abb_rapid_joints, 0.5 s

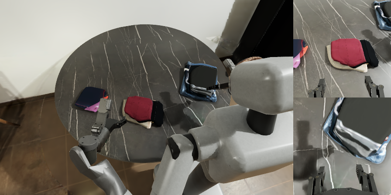R joints 2 38 -14 -129 113 54 -70, 389 -155 180, 52 30 -80, 9 -95 -31, 59. L joints 55 31 -79 -127 -36 46 -68, 259 415 308, 73 -37 -58, -43 -90 4, 72. Camera -163 372 1038, 56 -13 -82, -23 -97 0
T_ROB_R: MoveAbsJ [2.1,37.6,-13.8,-129.0,112.9,53.9,-69.7], vmax, fine, tool0;
T_ROB_R: g_MoveTo 58.8;
T_ROB_L: MoveAbsJ [55.3,30.6,-78.6,-127.5,-35.5,45.6,-68.4], vmax, fine, tool0;
T_ROB_L: g_MoveTo 72.4;

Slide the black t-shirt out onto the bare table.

T_ROB_R: MoveAbsJ [16.1,36.2,-32.3,-125.6,119.7,38.0,-79.3], vmax, fine, tool0;
T_ROB_R: g_MoveTo 54.3;
